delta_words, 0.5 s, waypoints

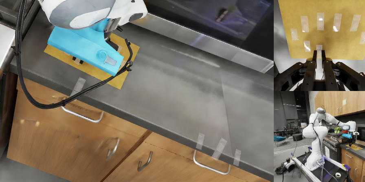R 130 835 484, -3 100 0, 94 3 -35, 13. Camera 1008, 27 86 43, 95 -30 0

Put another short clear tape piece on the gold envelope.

R right 5 down 2 away 6 tipnear 1 tipright 2 close 13
